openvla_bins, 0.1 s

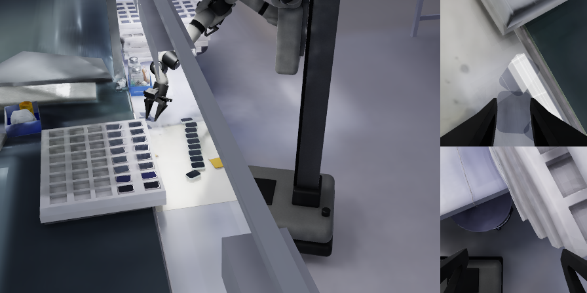R -54 -552 2627, -49 67 56, 20 -54 82, 89. L -262 -112 2114, -30 95 10, -94 -32 15, 32. Base. Camera 1079, 0 -85 -53

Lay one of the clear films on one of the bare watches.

128 128 128 128 128 128 252 136 131 123 127 134 129 80 128 128 128
